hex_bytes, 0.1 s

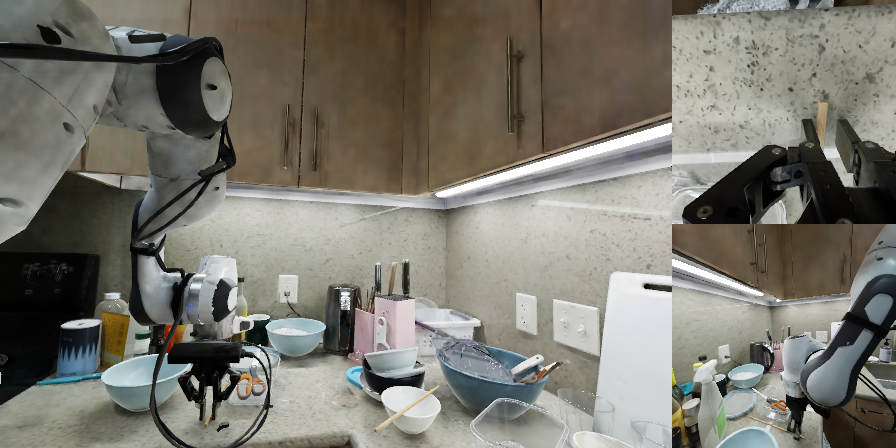R -270 388 672, 0 100 0, -99 0 -14, 21. Camera 405, 0 -6 100, 100 -4 0

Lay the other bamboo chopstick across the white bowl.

8017FF808800800800C21
